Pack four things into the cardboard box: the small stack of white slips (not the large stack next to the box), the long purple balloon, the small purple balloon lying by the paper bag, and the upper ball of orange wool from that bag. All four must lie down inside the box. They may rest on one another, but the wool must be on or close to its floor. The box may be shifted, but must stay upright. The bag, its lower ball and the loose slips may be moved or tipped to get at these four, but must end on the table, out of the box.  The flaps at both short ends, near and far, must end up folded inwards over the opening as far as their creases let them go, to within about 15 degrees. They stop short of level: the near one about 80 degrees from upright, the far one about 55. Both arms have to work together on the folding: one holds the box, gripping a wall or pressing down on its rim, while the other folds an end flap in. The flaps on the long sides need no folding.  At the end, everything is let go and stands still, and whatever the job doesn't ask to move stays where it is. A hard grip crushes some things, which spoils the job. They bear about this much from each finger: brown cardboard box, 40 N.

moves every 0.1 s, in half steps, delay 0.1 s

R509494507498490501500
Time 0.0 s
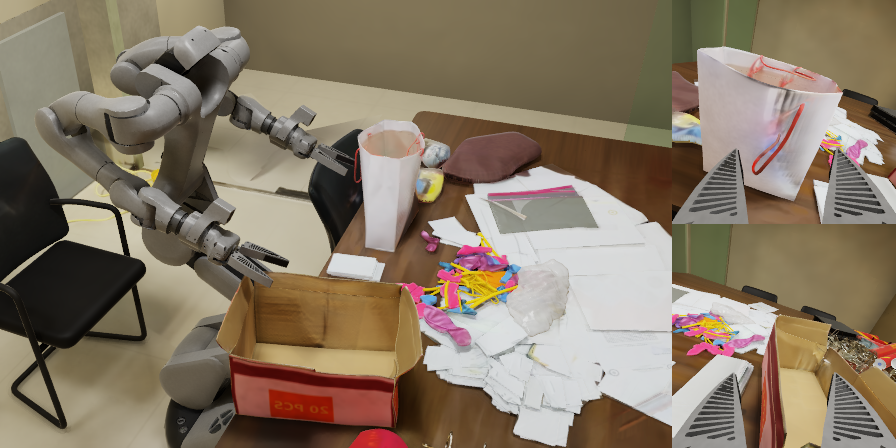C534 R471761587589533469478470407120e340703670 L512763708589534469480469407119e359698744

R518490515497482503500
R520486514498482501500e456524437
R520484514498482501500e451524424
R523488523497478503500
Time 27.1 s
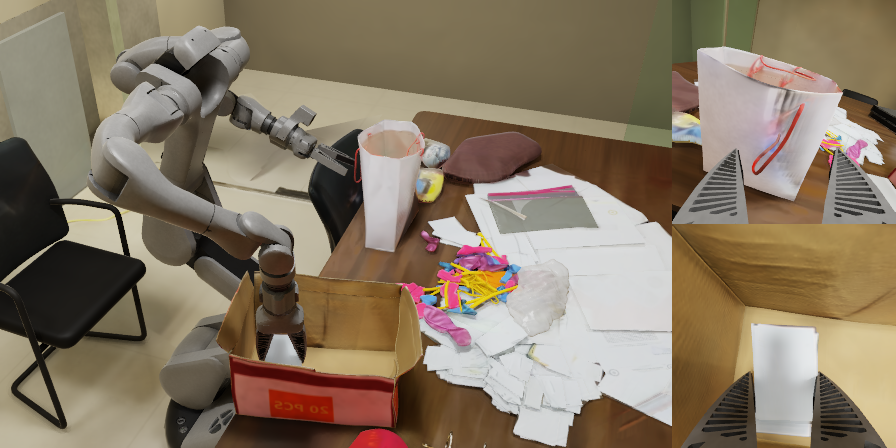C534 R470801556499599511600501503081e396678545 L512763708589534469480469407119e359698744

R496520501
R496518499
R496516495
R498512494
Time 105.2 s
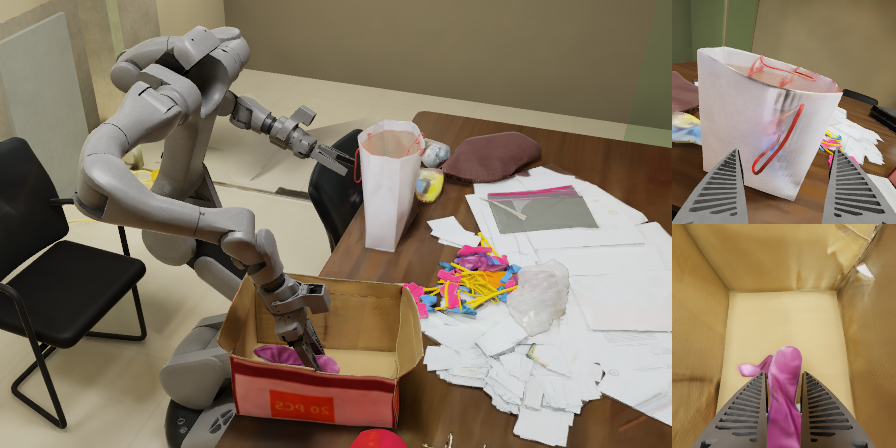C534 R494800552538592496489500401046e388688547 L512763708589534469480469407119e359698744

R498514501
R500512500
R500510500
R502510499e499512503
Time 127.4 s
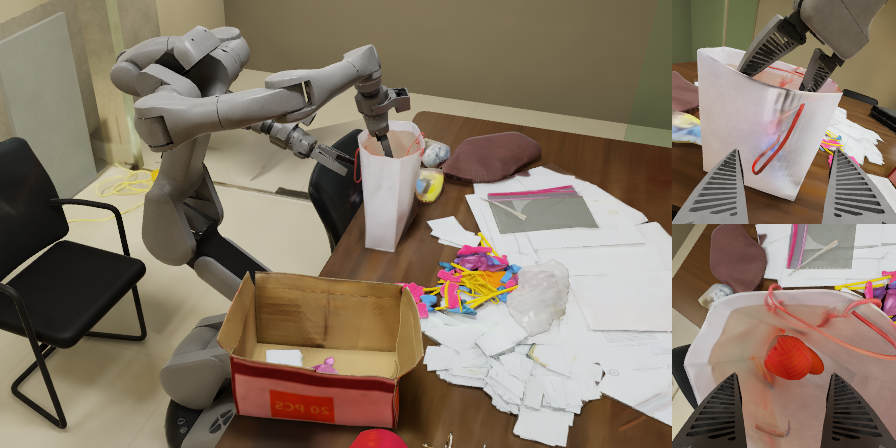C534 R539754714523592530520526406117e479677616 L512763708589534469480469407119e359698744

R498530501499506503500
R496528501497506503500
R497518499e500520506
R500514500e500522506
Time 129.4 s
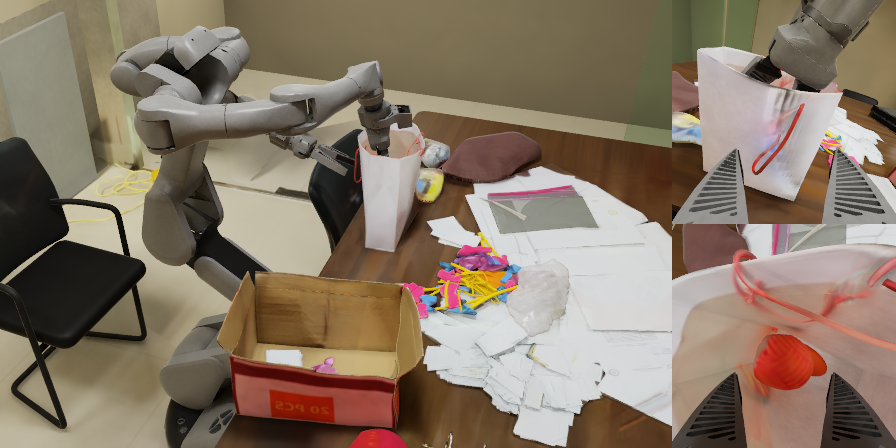C534 R541767717522594526510525404117e478688623 L512763708589534469480469407119e359698744

R499506498
R499504498
R499504498
R499504498
hold
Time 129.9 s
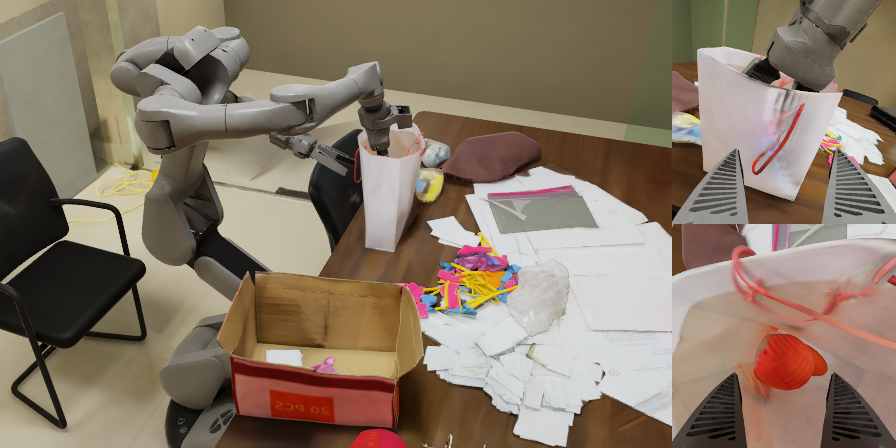C534 R541767717522594526510525404117e478688624 L512763708589534469480469407119e359698744

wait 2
R501512502500502500500
R504524505
R508528505500504500500
R508520504
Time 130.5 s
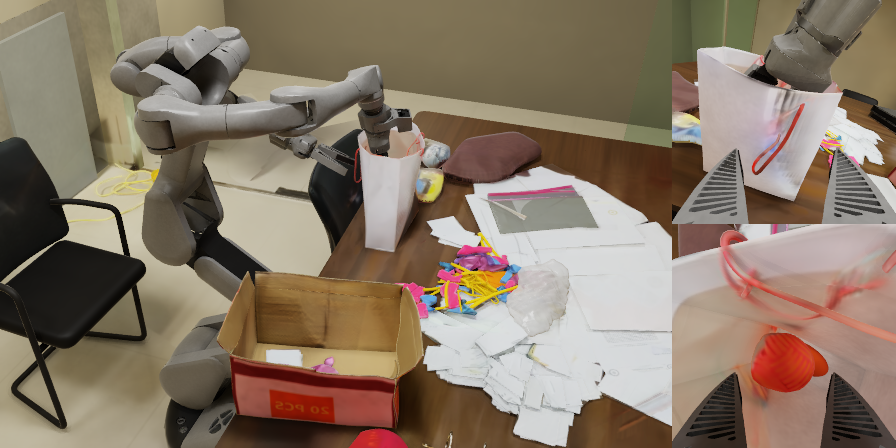C534 R541770717522594526509525403117e478689625 L512763708589534469480469407119e359698744

R508520504
R510524505
R507528508e493530522
R505522507e493526517
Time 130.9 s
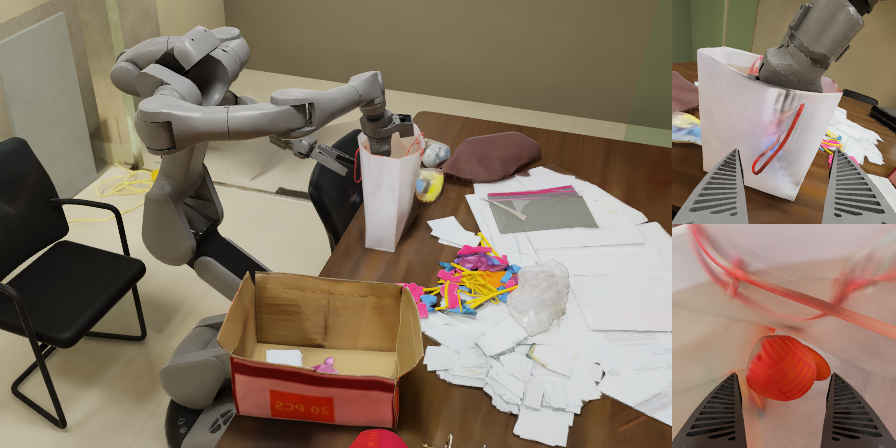C534 R543775718523594526508524403117e477692627 L512763708589534469480469407119e359698744

R499522509
R505524507
R506526506
R505520507
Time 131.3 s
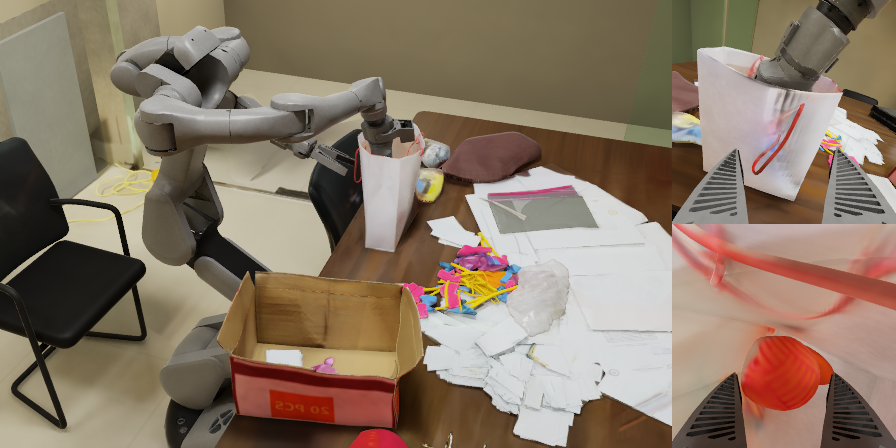C534 R544779720522594526508525403117e476696631 L512763708589534469480469407119e359698744

R504518505
R503510501499500498460
R502504499497500499460
R504502494497502499460e498508505
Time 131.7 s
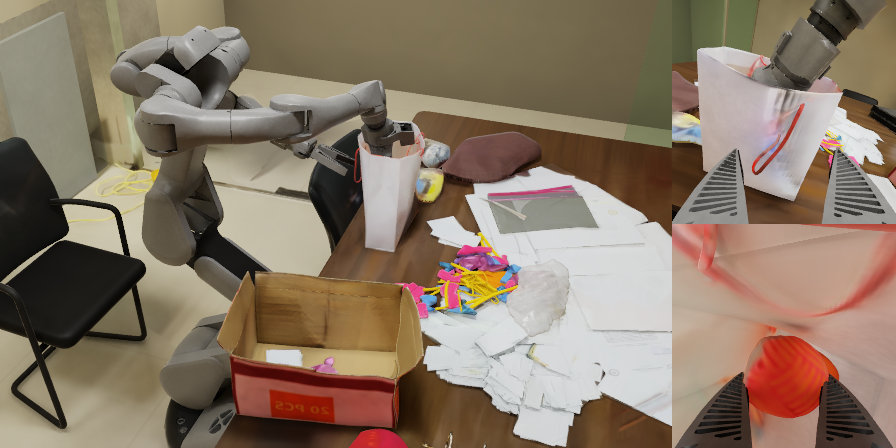C534 R544782721522594526508525403096e475698633 L512763708589534469480469407119e359698744

R502502495497500499463
R502502499500500500463
R502500499500500500463
R499488496
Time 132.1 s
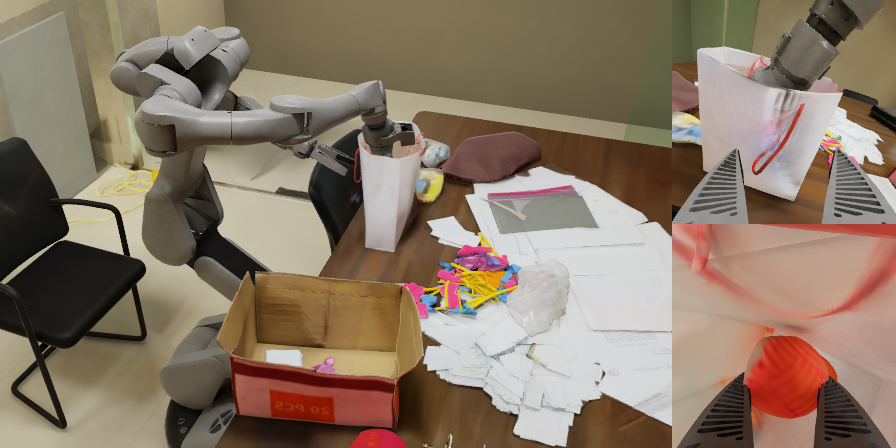C534 R544782721523594525508524403093e475699633 L512763708589534469480469407119e359698744

R495478493
R497466492
R497464492
R501474496
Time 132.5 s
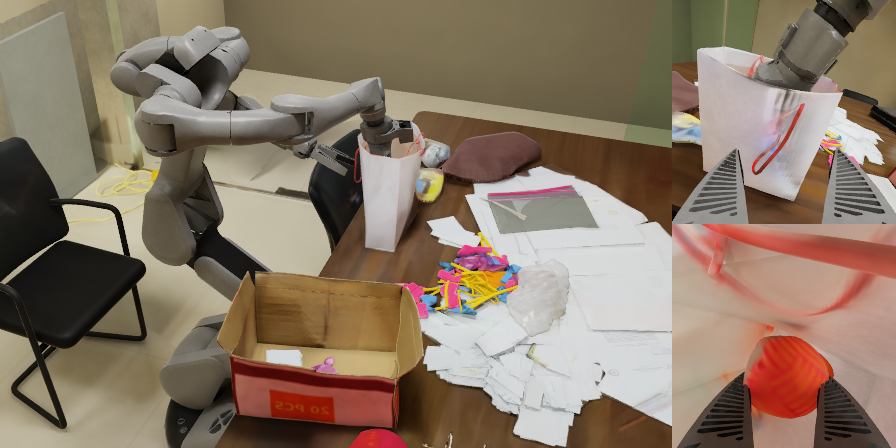C534 R543779719522594525508523403093e476697631 L512763708589534469480469407119e359698744

R502474495504504501490
R499468496504506501490
R500464494504506501490
R498464494506506500490
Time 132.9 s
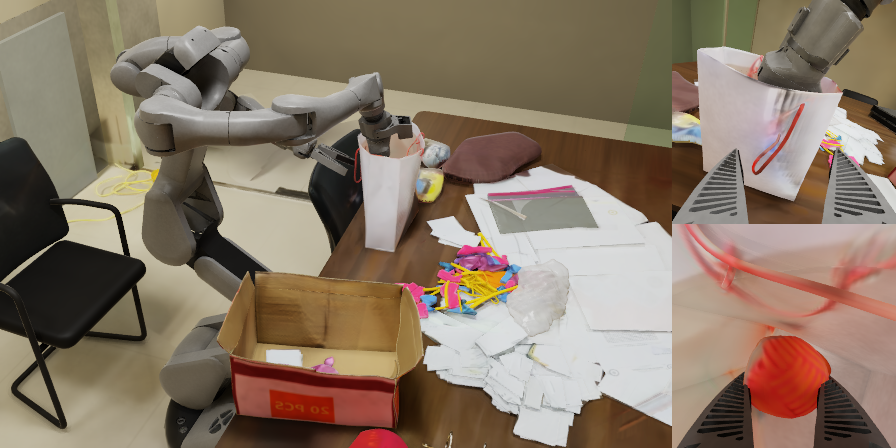C534 R542775718522594526506525403093e477695626 L512763708589534469480469407119e359698744

R499464492506506500490
R499464492504506501490
R500464494504506501490
R501474497504504501490
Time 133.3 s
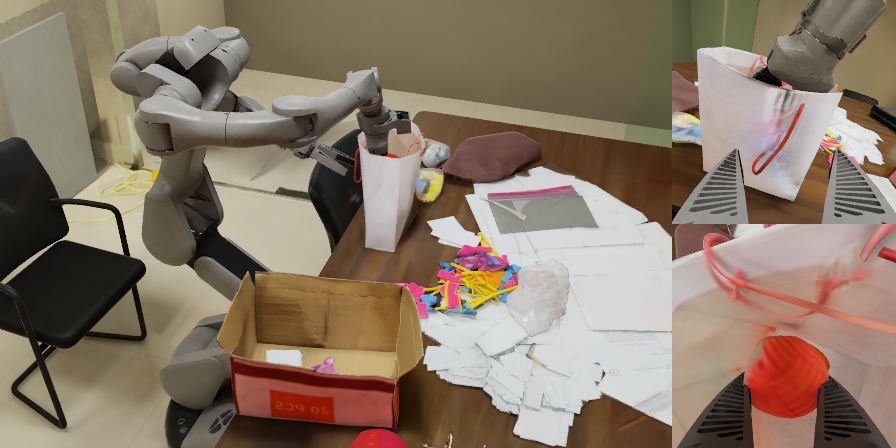C534 R541769717523593528503528404093e478693621 L512763708589534469480469407119e359698744

R502472495e504476482
R499466496504504501490e504472477
R502464493504504499490
R502464493506504498490
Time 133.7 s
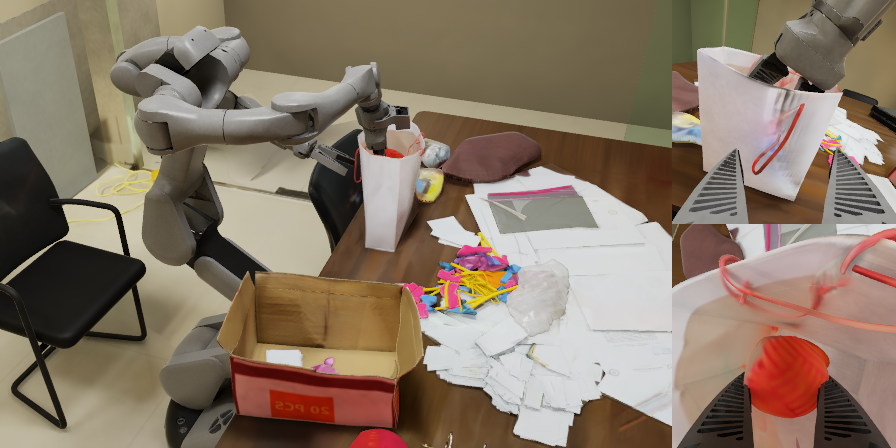C534 R540764716522593529500530405093e479690617 L512763708589534469480469407119e359698744

R500462494506504500490
R500462494
R500462494504502499490
R499462496506502498490
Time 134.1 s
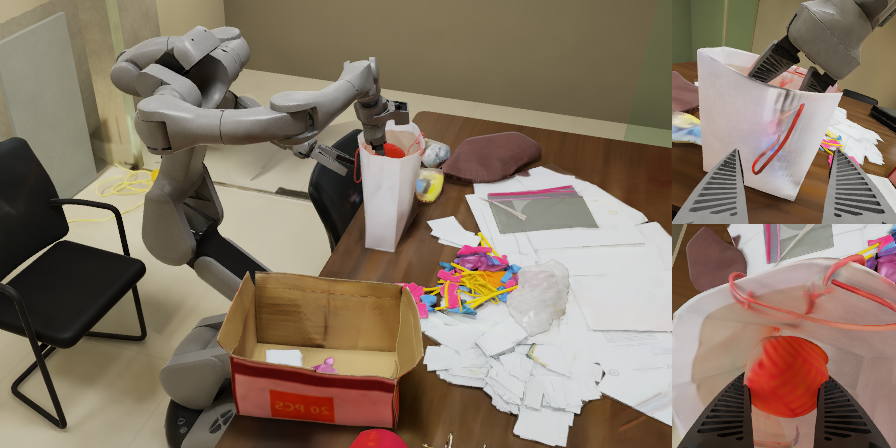C534 R539759714523592532499533405092e479687613 L512763708589534469480469407119e359698744

R498464494
R501464496501498497490
R501462496501494496490
R497460497503494497490
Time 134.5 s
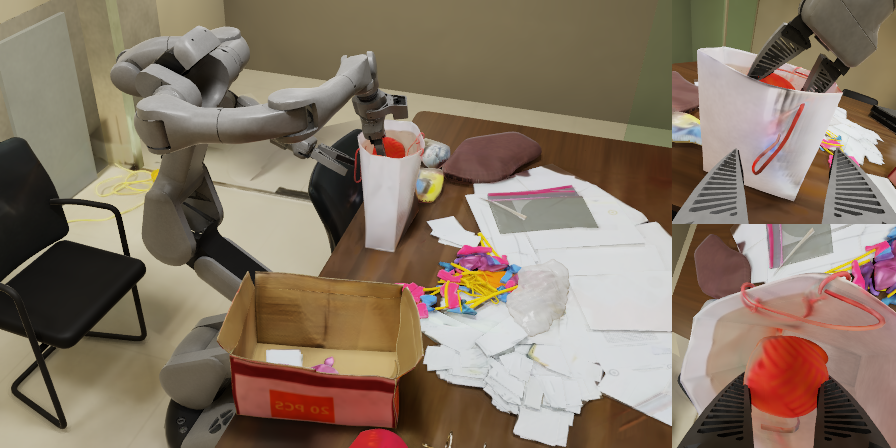C534 R538752713524591533501534406092e479683609 L512763708589534469480469407119e359698744

R497460497503494497490
R497462497501494497490
R497462497501494497490e498474490
R499462496501496496490
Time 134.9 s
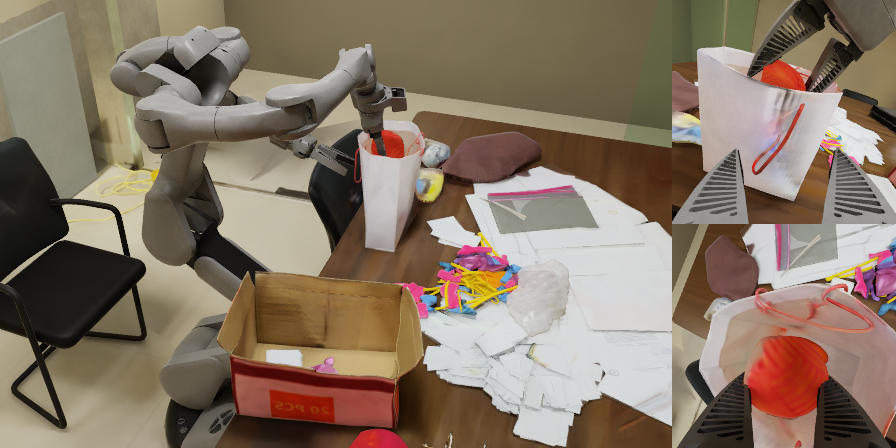C534 R536747712523591535504535406092e479681607 L512763708589534469480469407119e359698744

R499460498502494495490
R497460499502492495490
R497462497501492496490
R497462499501492496490
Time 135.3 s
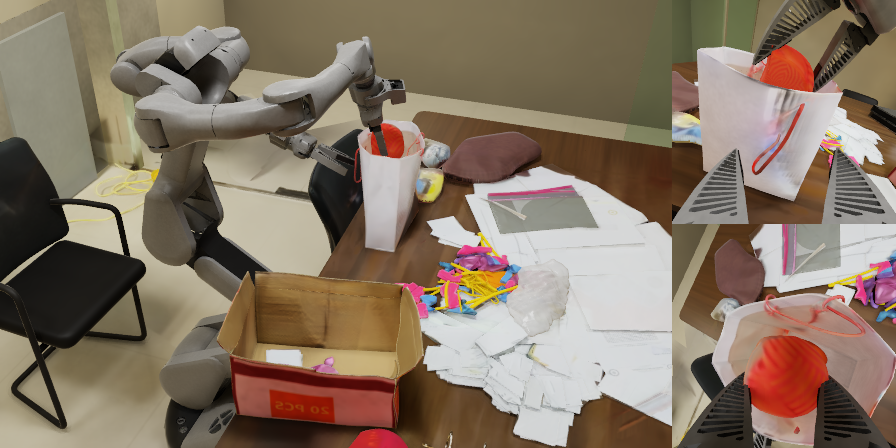C534 R536741711524590536509535407092e478677605 L512763708589534469480469407119e359698744

R497462497501492496490
R497460497501492496490
R497460497501492496490
R497462497501492496490
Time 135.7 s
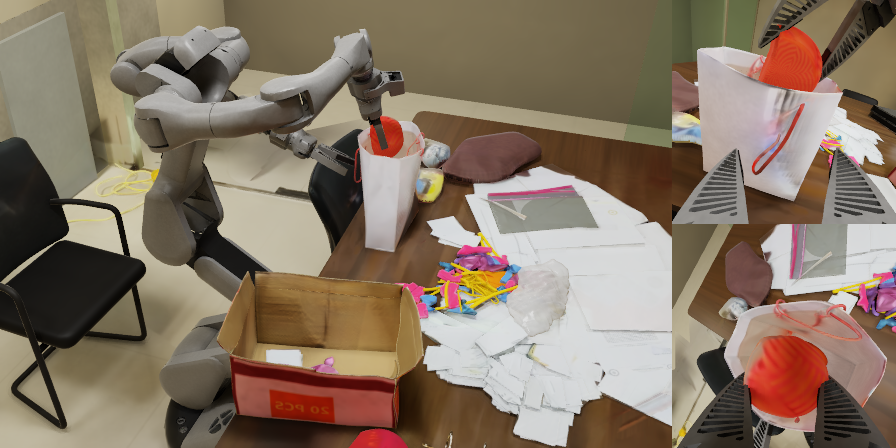C534 R535736711525589538515535408092e478675604 L512763708589534469480469407119e359698744

R498464494501492496490
R500462494502494493490
R502462493502496493490
R504462492502496493490
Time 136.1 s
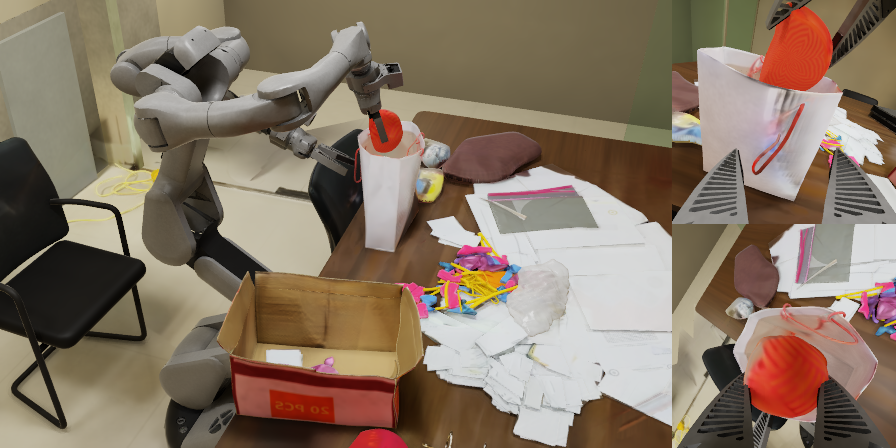C534 R534730710526588539521535409092e477672602 L512763708589534469480469407119e359698744

R504462492502494493490
R504460492503494490490e491468480
R504460492503496490490e488464479
R506464487501496491490
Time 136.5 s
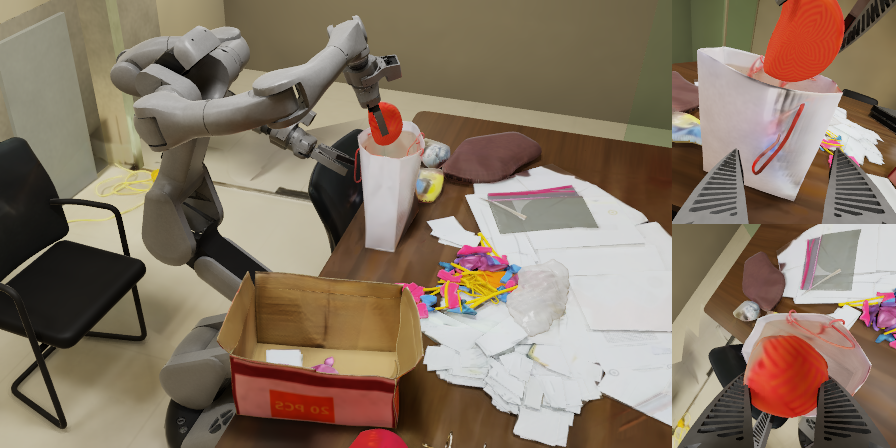C534 R533724708528586542526535410092e476669599 L512763708589534469480469407119e359698744

R505464490502496493490
R503464490504496492490
R505462492503498490490e482458475
R507462489503498490490e479452476
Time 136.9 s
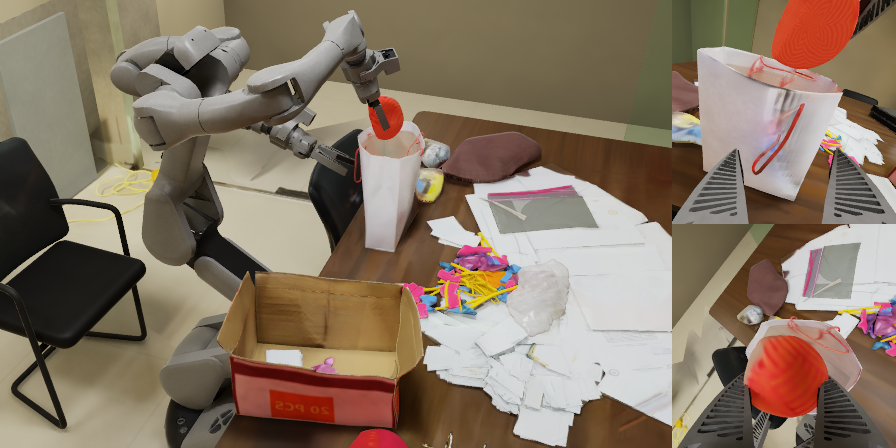C534 R533719706531585543529535411092e474665595 L512763708589534469480469407119e359698744

R508458487503498490490
R505464490504498492490
R504480494
R504486501e492484496
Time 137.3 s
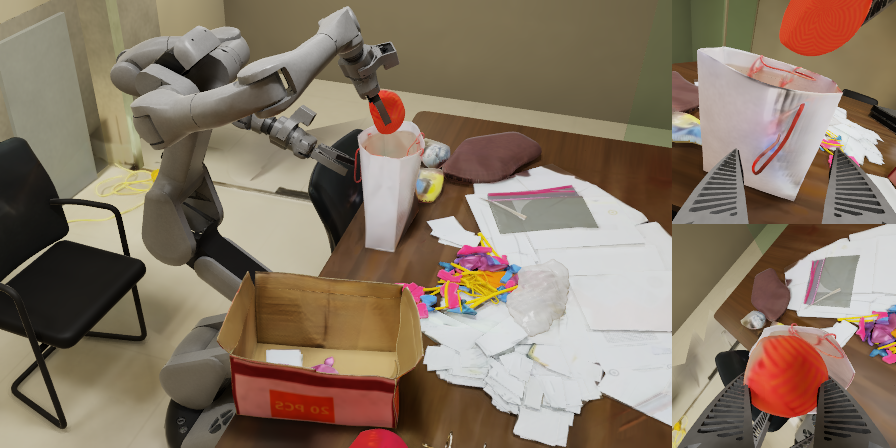C534 R534714704534583545532535412092e472659591 L512763708589534469480469407119e359698744

R503490501e496484499
R504490499
R503492501
R501494502
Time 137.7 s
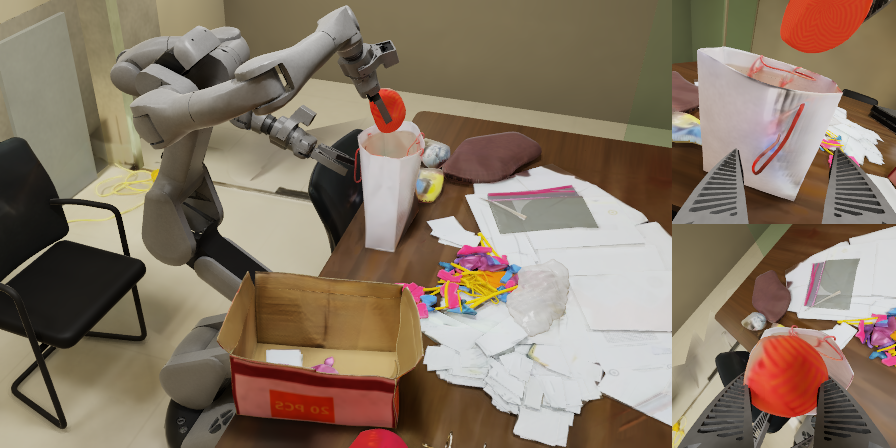C534 R534713704534582545532535412092e471658591 L512763708589534469480469407119e359698744

R501494502
R501494502
hold
hold
hold
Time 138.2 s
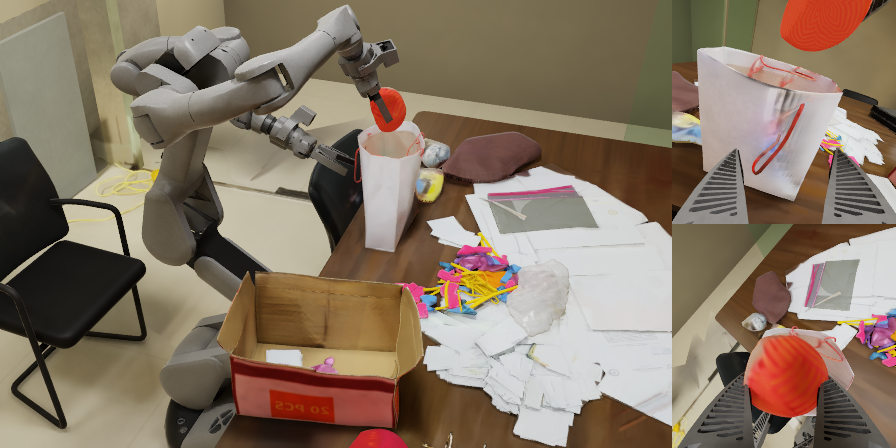C534 R534712704535582546532535412092e471657590 L512763708589534469480469407119e359698744

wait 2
R498500488499500498490
R497500475501502496490
R500500470501504496490
R503498467501504496490e480484469
R503500467500504494490e478480470
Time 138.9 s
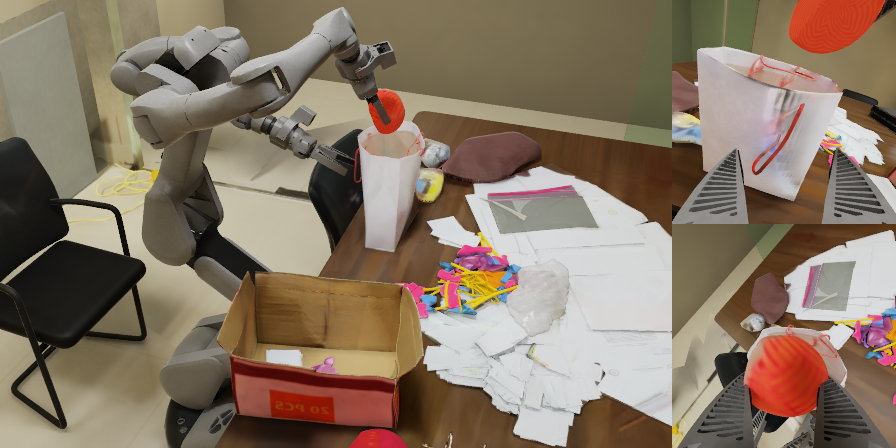C534 R533712700536581546532535412092e469657586 L512763708589534469480469407119e359698744

R504500469498504494490
R504500469498504494490
R503504467499504496490
R503504463499504496490
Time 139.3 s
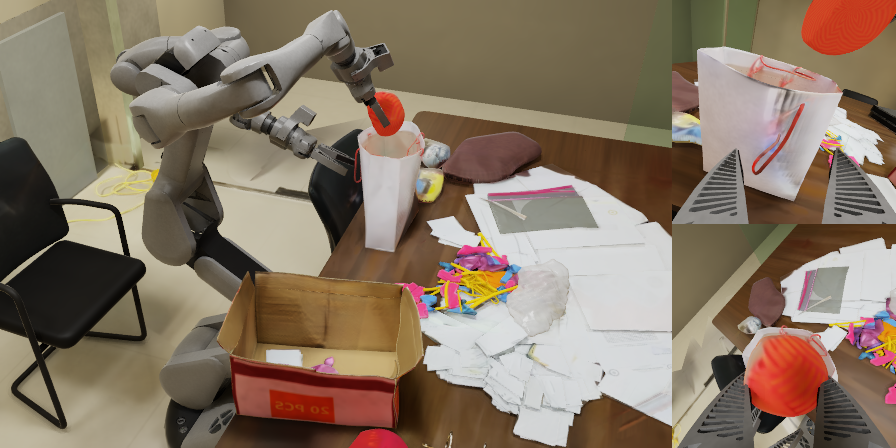C534 R532711695539580545532534412092e465655581 L512763708589534469480469407119e359698744

R503504463498504494490e476490470
R503504463498504494490e475488471
R504500464500504494490
R504502464500504494490
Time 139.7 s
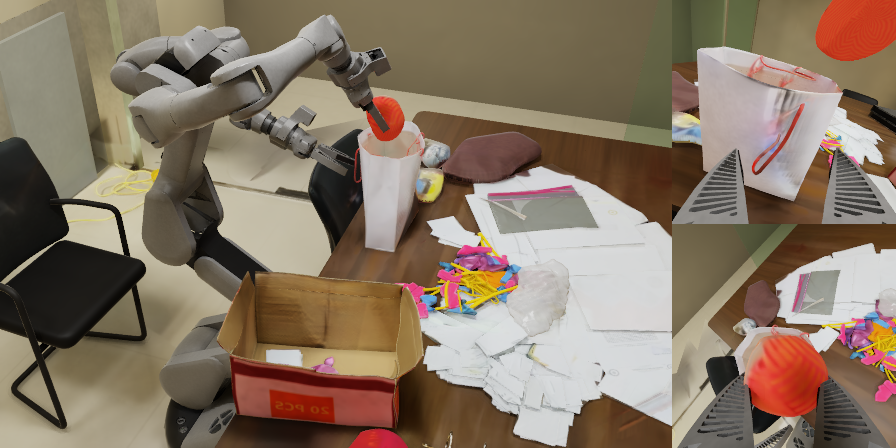C534 R532712689542579544531533411091e461654576 L512763708589534469480469407119e359698744

R503504467
R501504468499504496490
R500506466e475492477
R502506463499504496490e474492475
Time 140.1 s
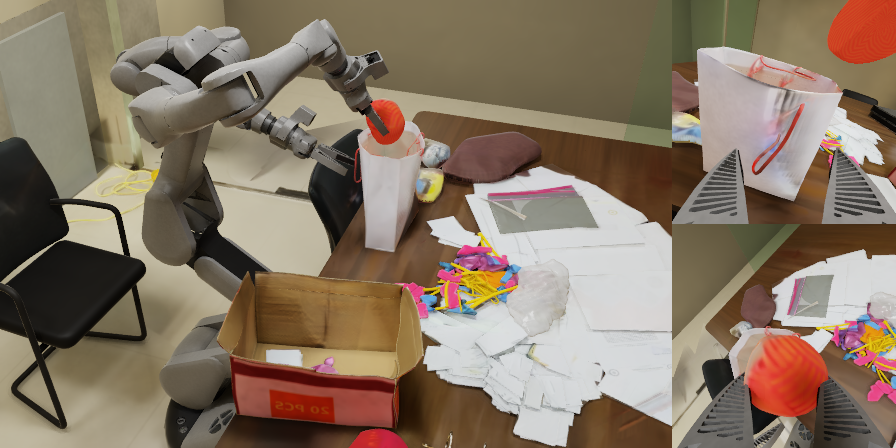C534 R531712683545578543530532410091e457654571 L512763708589534469480469407119e359698744

R504500464498504494490
R502502465499504496490
R502506465499506496490
R502506463499506496490
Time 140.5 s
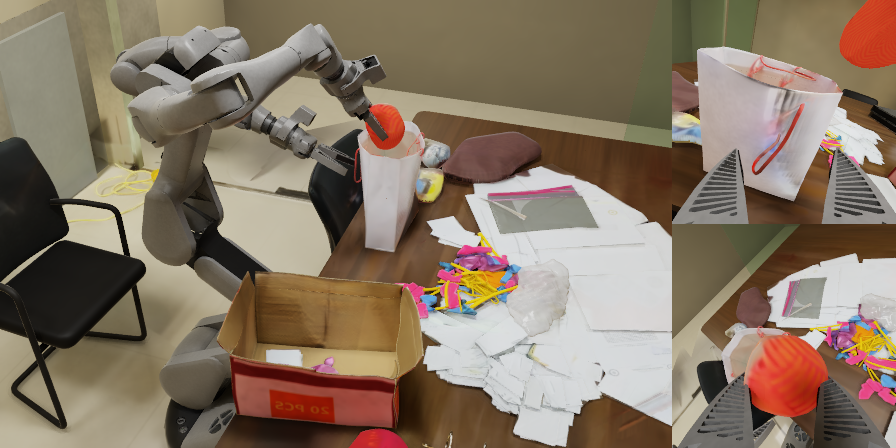C534 R531712677547577542529531410091e453654566 L512763708589534469480469407119e359698744

R500506466499504496490
R502506465
R502508465497504497490e475494484
R500510466e473490484
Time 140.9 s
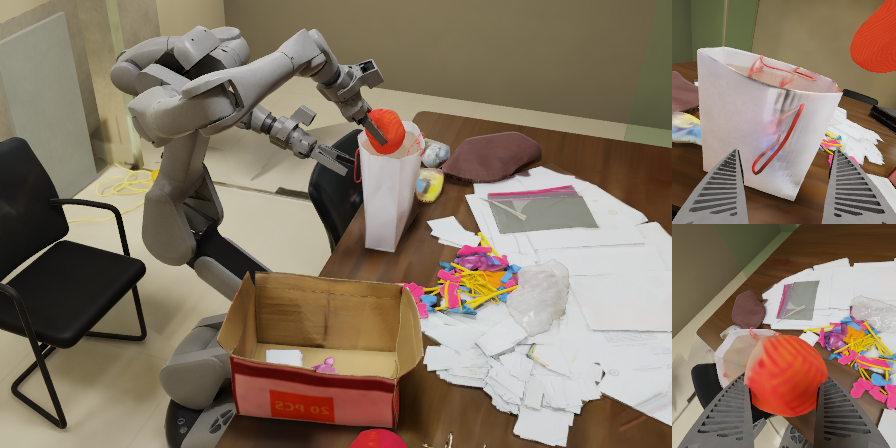C534 R530713671550577540527530409091e449655562 L512763708589534469480469407119e359698744

R501504468499504496490
R500504466499504496490
R500508466497506497490
R500508466497506497490
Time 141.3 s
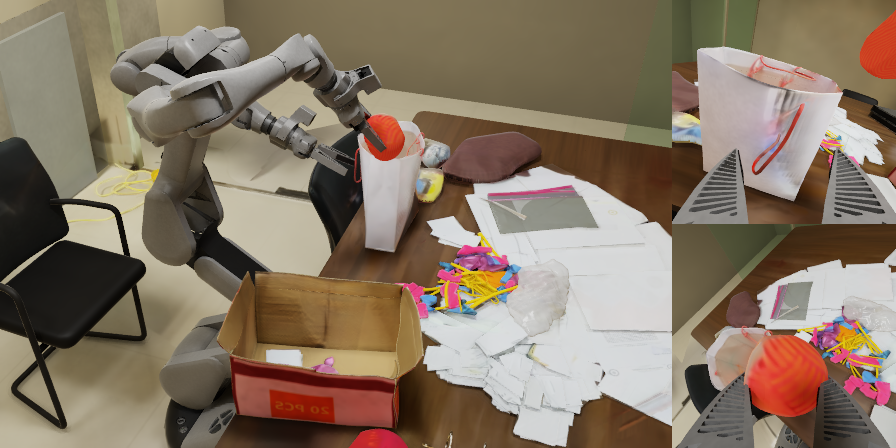C534 R529714665552576539526529408091e444654559 L512763708589534469480469407119e359698744

R501508468
R502508465497504499490
R499512467e478494491
R499512467496504499490e478492491
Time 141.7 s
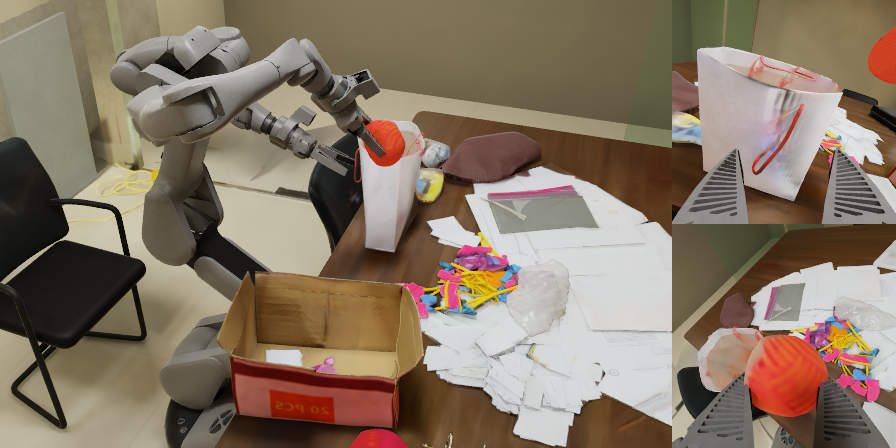C534 R529715660553576536523528407091e441655556 L512763708589534469480469407119e359698744

R499506468496504499490
R500510466496504499490
R498514465496504499490
R498512465496504499490
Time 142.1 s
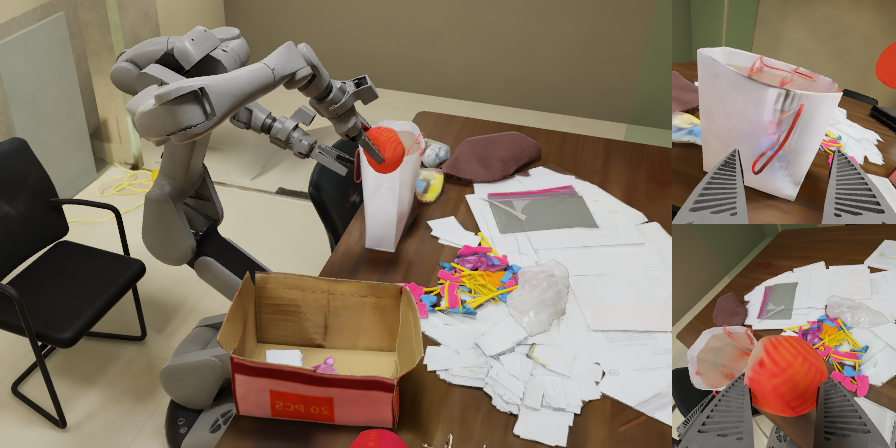C534 R529716654554577534521526406091e437655555 L512763708589534469480469407119e359698744

R497512467497504499490
R499512468496504499490e478494493
R499514467496506501490e479490495
R502506470
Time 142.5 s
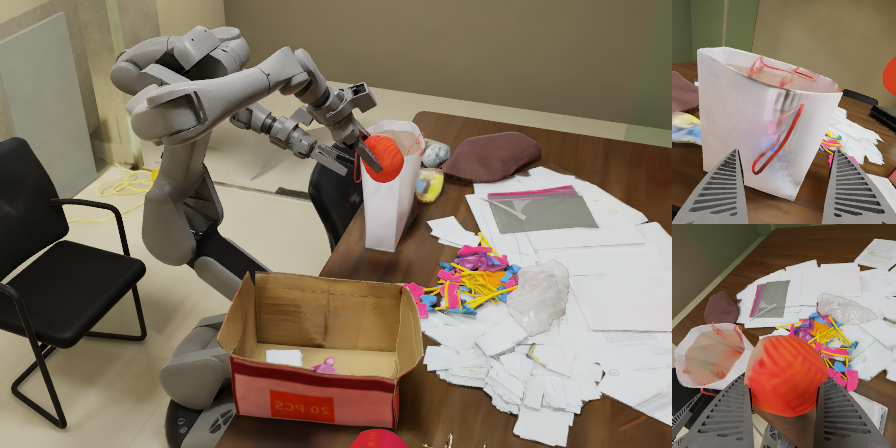C534 R528719648554578530518524405091e434656553 L512763708589534469480469407119e359698744

R500508470497504499490
R497512469496504501490
R499514467494504502490
R499514467496504501490
